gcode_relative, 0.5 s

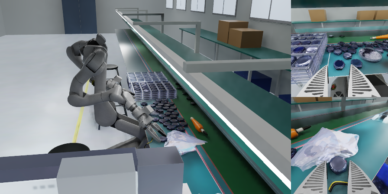R 356 -413 18, 62 -50 -61, -63 -78 -1, 64. L 240 184 83, 88 -4 -47, -4 -100 0, 65. Camera 63 -1819 806, 13 93 -34, 99 -14 0

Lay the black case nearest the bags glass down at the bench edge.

T1 G91 G1 X0.0 Y-1.4 Z-0.1 A0.0 B0.2 C0.0 S10.8
T2 G91 G1 X0.0 Y0.0 Z0.0 A0.0 B0.0 C0.0 S65.6
